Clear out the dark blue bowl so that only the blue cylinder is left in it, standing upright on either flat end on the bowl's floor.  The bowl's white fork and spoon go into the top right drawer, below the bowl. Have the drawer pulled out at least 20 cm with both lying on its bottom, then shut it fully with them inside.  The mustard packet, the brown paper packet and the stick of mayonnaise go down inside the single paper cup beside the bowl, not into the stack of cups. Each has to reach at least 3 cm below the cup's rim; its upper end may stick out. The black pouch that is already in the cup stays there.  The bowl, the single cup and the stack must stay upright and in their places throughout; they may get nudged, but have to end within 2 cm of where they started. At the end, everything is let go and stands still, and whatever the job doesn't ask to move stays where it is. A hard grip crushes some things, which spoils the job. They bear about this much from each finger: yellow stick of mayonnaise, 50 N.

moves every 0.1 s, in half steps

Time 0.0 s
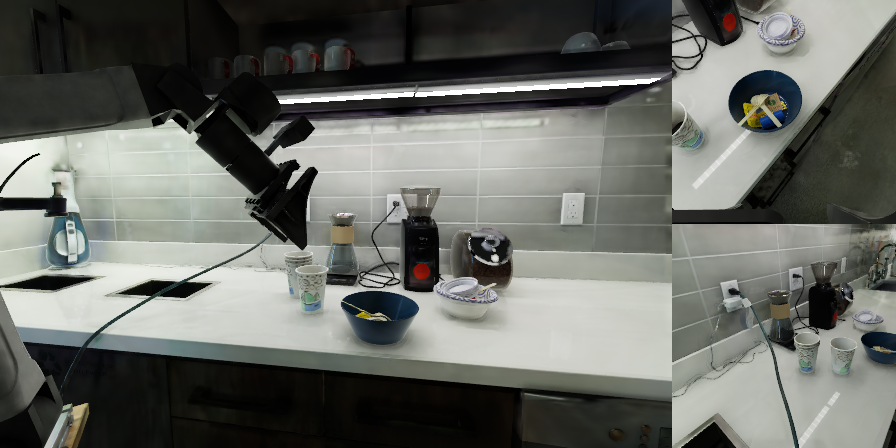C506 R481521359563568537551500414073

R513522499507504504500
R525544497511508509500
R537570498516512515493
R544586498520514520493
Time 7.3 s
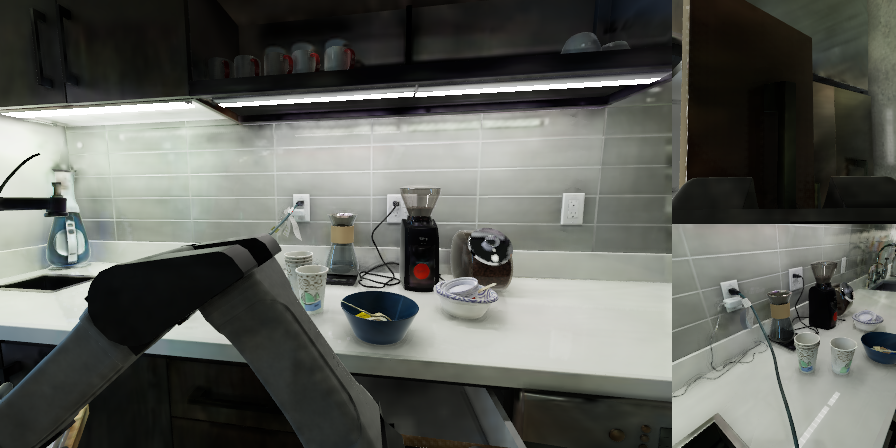C506 R529612332548565559489572431012

R479500389494502501490
R479498389494502501490
R481498400
R484500406
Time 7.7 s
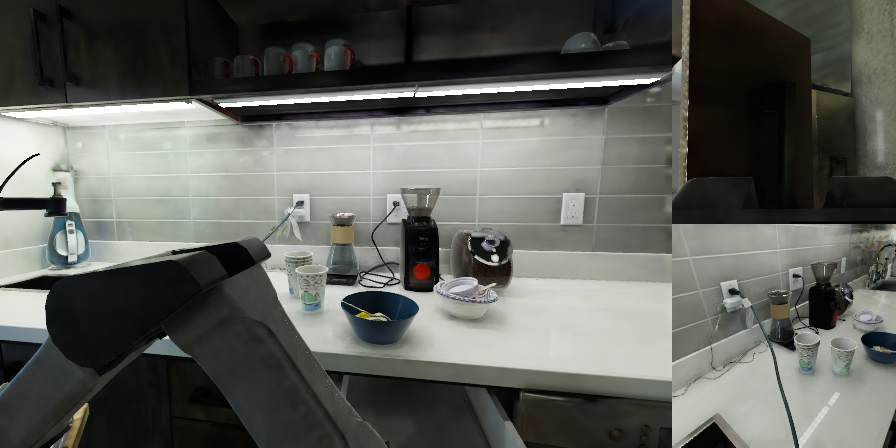C506 R527612320548566558489570430012

R484498414
R486498422
R487498428
R490498446
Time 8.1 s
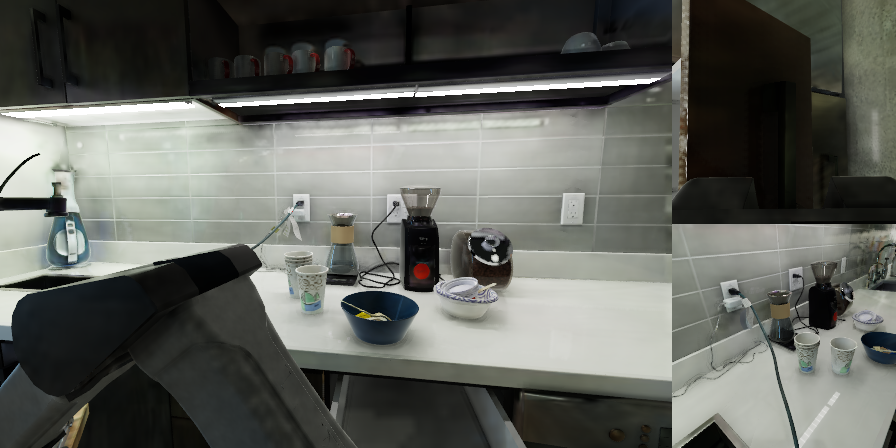C506 R525612309548566558489570429012

R493498462
R495498475499504497517
R496498483501502498517
R498498484501502498516
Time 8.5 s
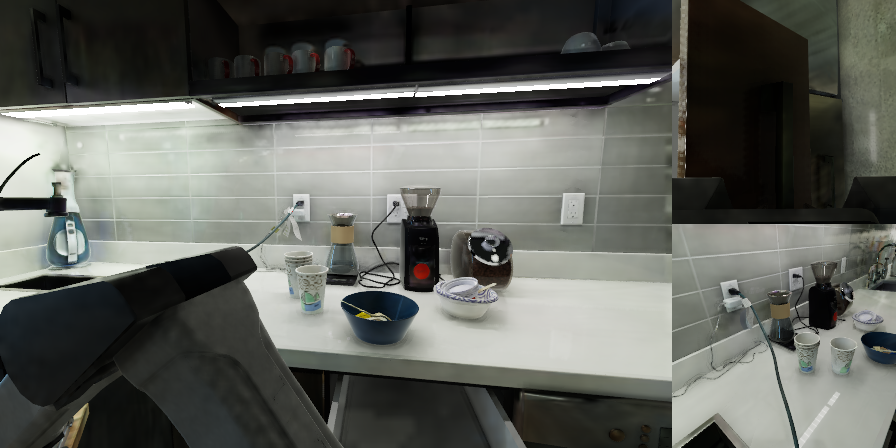C506 R524612306548567557488569429030

R498498489
R500498496
hold
R501498503
R501498503
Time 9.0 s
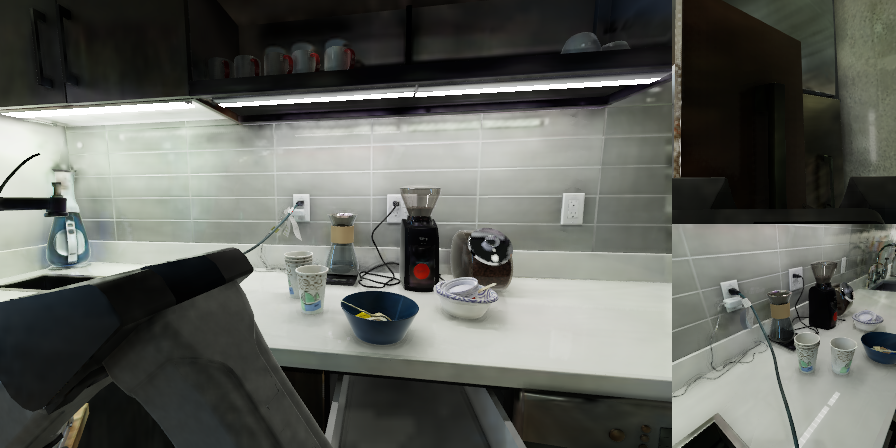C506 R524612304549567556487569429027

R489482488
R476464475
R466430464498498499500
R462398456492500497500
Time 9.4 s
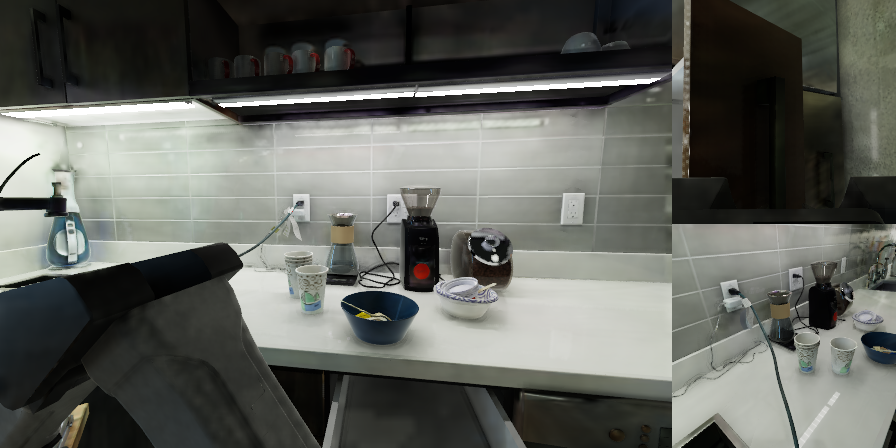C506 R522610303548566558488570430028

R472364465484498495500
R484346485478494493500
R489346510475492494500
R492350523473490497500
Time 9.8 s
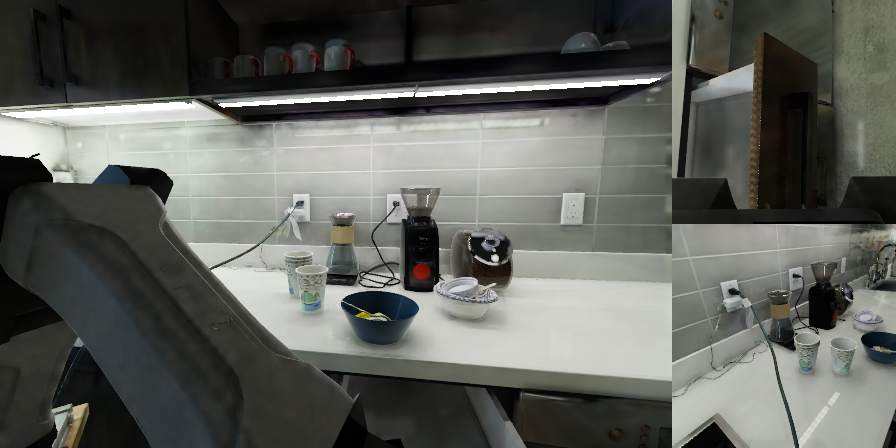C506 R520586297552568552492564423028

R486366555471490498500
R480382580469492499500
R471400600468494498500
R472414610469496499500
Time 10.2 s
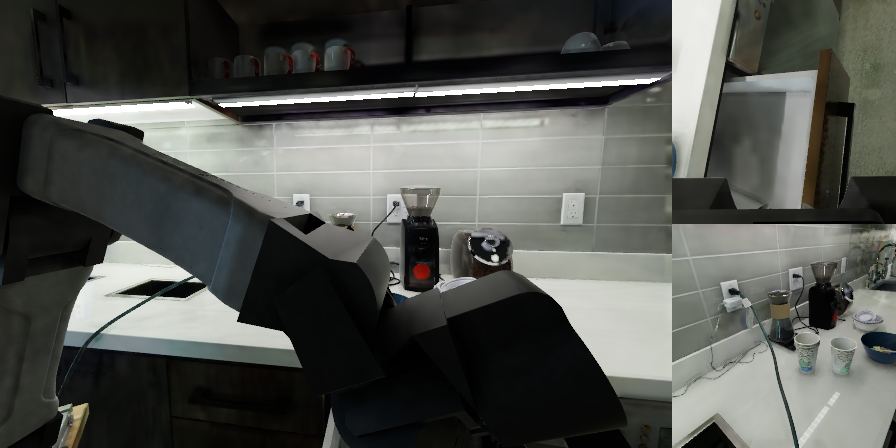C506 R519566311552573545503551414028

R472438596473500502500
R476452577477504502500
R476462563477508502500
R482472536483510504500
